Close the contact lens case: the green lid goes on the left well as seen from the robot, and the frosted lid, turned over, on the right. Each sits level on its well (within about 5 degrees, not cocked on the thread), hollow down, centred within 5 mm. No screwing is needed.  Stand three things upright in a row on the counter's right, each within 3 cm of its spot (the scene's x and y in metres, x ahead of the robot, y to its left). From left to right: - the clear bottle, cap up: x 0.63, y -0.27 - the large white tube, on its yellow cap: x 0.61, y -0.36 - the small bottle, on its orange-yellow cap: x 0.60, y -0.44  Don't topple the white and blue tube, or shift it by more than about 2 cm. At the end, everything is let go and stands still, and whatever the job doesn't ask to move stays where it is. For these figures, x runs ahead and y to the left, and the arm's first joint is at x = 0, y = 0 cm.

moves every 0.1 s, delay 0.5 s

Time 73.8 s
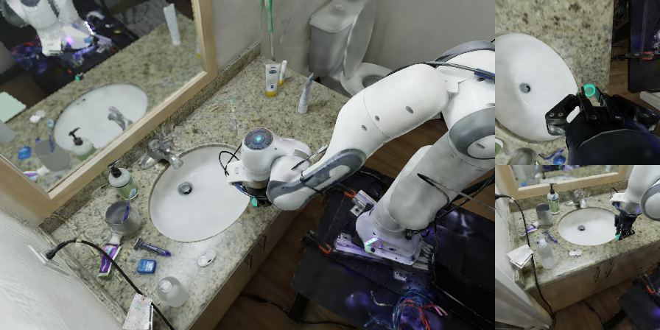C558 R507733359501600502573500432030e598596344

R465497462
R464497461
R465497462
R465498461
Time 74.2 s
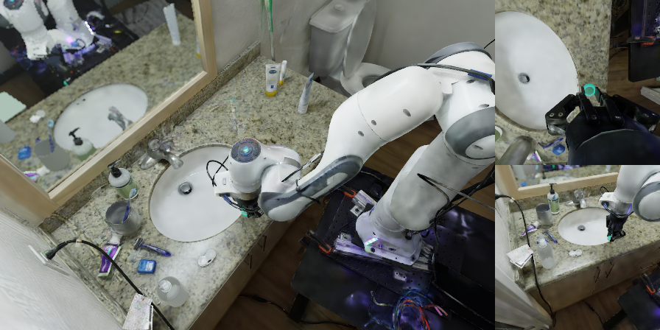C558 R498731348500600501573501431030e595596345

R465498461
R466498462
R465500461
R464502460
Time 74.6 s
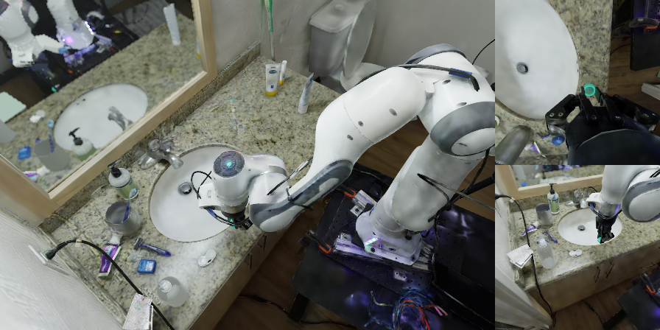C558 R488729337500600501572501431030e587599347

R466504460
R475505471
R480513477
R484518483
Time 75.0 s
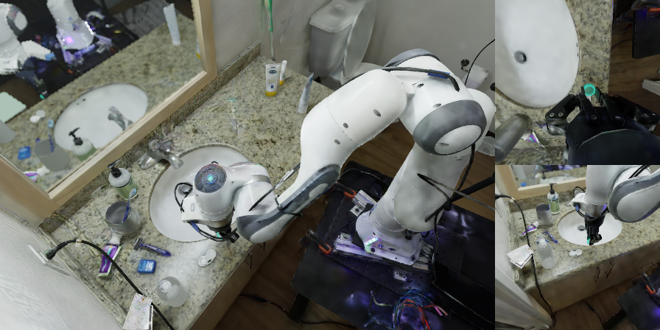C558 R479727328500600501572501431030e580602349

R486520485
R488520485
R489517486
R490514488
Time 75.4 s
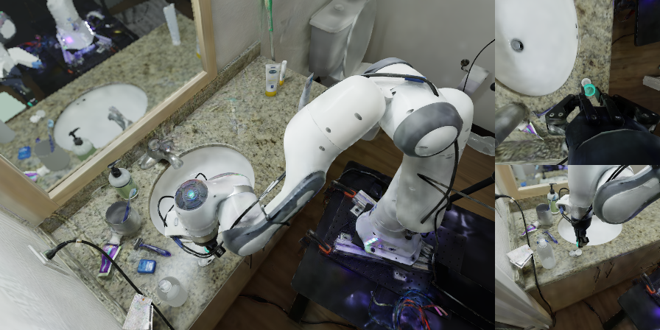C558 R471727318500600501572501431030e572606349

R492511490
R494511492
R496511494
R497512495
